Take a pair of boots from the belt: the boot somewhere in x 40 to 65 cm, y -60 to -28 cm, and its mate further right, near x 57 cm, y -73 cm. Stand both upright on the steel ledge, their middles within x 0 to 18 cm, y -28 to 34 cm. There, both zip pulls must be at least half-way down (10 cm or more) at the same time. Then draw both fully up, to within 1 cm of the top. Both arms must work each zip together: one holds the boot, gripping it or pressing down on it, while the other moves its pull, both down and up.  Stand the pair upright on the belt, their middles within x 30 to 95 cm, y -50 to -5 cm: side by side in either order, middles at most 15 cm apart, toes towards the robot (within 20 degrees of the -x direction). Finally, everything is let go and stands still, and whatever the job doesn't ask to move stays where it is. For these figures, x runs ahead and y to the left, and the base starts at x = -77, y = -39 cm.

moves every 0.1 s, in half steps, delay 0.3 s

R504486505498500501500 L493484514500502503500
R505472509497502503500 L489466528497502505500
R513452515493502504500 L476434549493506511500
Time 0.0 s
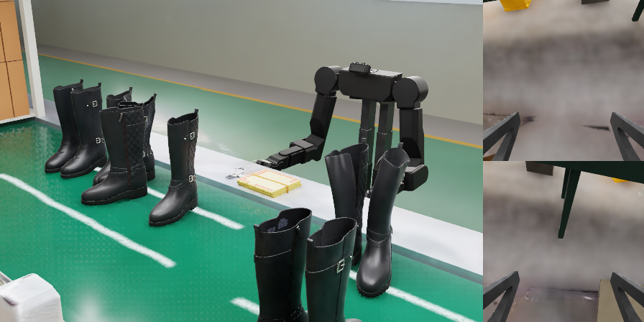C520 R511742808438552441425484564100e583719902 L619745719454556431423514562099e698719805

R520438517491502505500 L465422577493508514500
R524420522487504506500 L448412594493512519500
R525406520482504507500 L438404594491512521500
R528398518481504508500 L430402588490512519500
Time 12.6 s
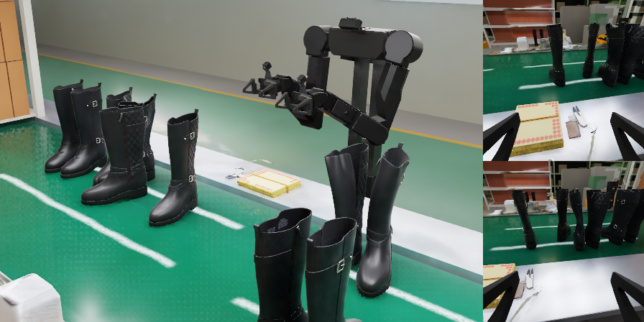C520 R509627796423513437437500577100e576672876 L541633753421513440439500580099e642669788

B520501499
B520501498
B521501498
B521501499
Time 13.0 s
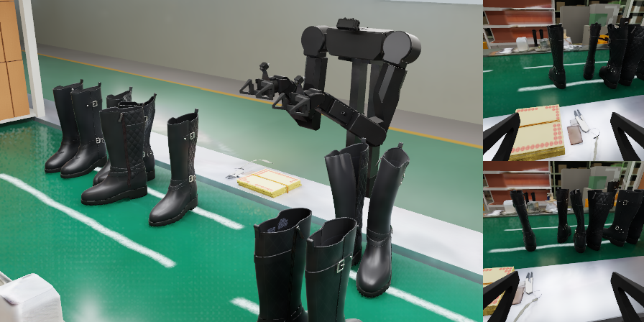C520 R506627792423513437437500577100e573672872 L537633749421513440440500580099e639669785

B521501499
B520501499
B520501499
B520501499
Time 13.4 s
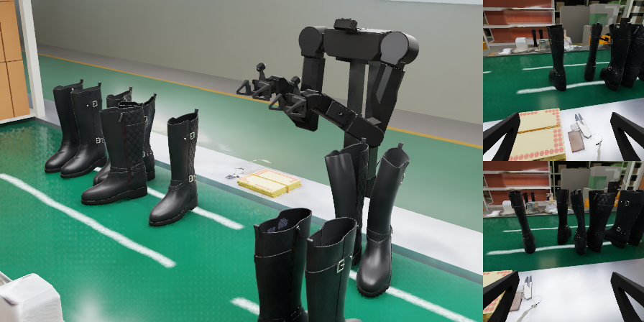C520 R503627789423513438437500578100e570672869 L534633746421513440440500580099e635669781

B520501499
B520501499
B520501499
B520501498
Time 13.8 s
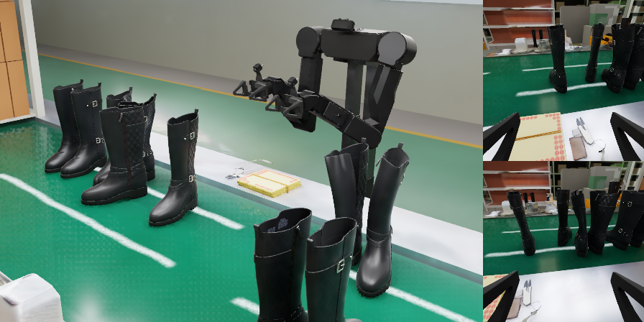C520 R499627784423513438437500578100e566672865 L530633742421513440440500580099e632669776

B521501498
B521501499
B521502499
B520502499
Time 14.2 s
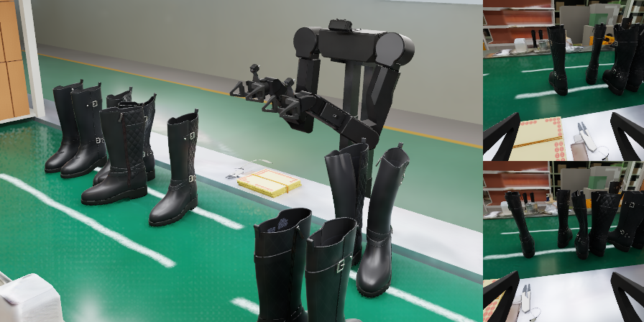C520 R496627781423513438437500578100e563672861 L527633739421513441440500580099e629669773

B520502499
B520501499
B520501499
B520501499
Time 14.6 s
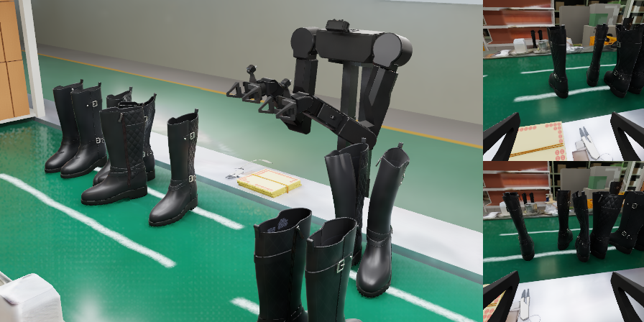C520 R493627778423513438437500578100e560672858 L524633735421513441440500580099e625669769

B520501499
B520501499
B521501499
B521501498
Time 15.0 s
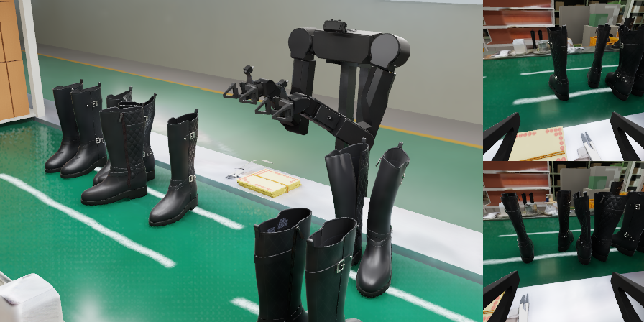C520 R489627774423513438437500578100e557672854 L520633731420513441440500580099e622669765

B521501498
B521501499
B520501499
B520501499
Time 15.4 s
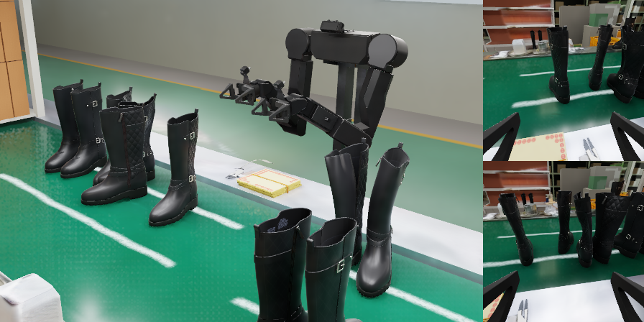C520 R486627771422513438438500578100e554672850 L517633728420513441440500580099e619669761

B520501499
B520501499
B520501499
B520501499
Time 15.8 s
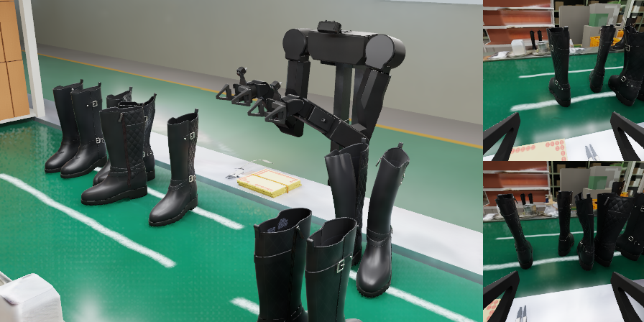C520 R483627767422513438438500578100e551672846 L513633724420513441441500580099e615669758

B520501499
B520501499
B520501499
B521501498
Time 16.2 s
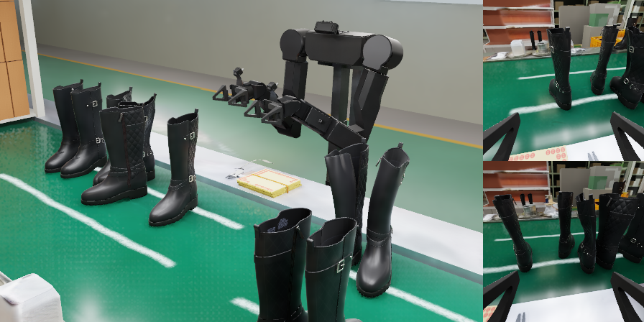C520 R479627763422513438438500578100e547672843 L510633720420513441441500581099e612669754

B521501498
B521501499
B520501499
B520501499
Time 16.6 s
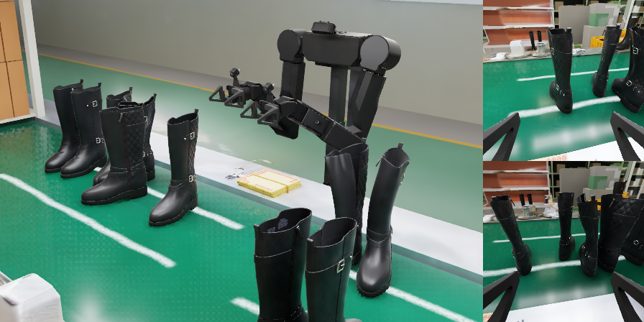C520 R476627760422513439438500579100e544672839 L506633717420513441441500581099e609669750

B520501499
B520501499
B520501499
B520501499
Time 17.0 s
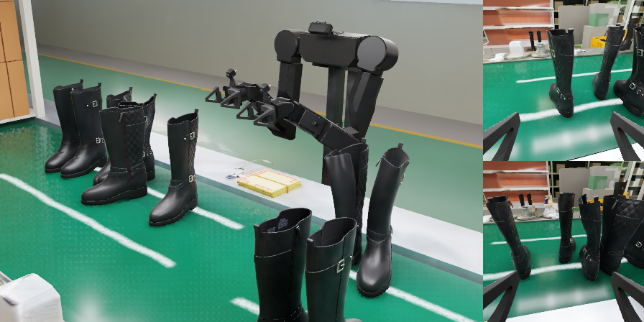C520 R473627756422513439438500579100e541672835 L503633713420513442441500581099e605669746

B520501499
B520500499
B520500498
B521500498
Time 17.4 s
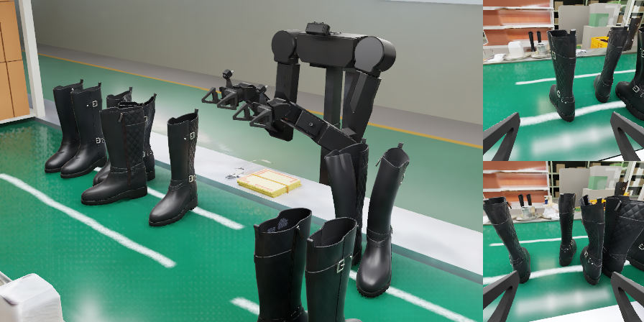C520 R469627752422513439438500579100e537672831 L499633709420513442441500581099e601669742

B521500499
B521500499
B521500499
B520500499
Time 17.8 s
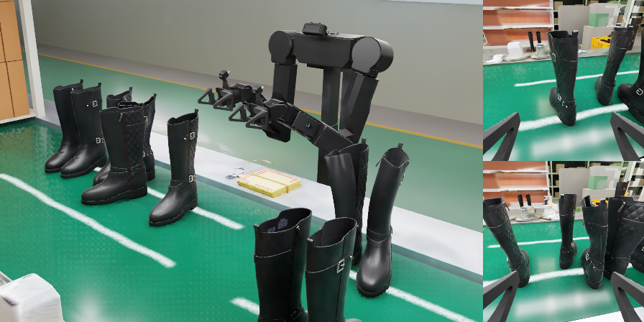C520 R466627749422513439439500579100e535672828 L496633706420513442441500581099e598669739

B520500499
B520500499
B515500499
B510500499
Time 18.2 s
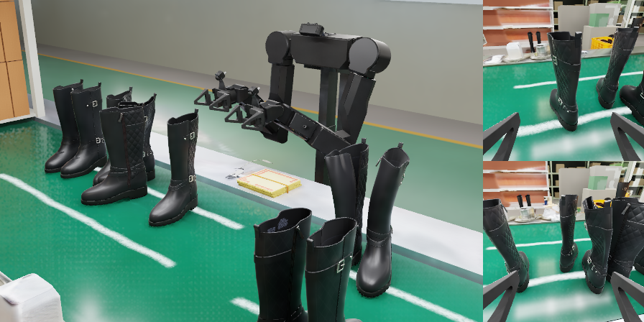C520 R462627745422513439439500579100e531672824 L493633702420513442441500581099e595669735

B506500499
hold
hold
hold
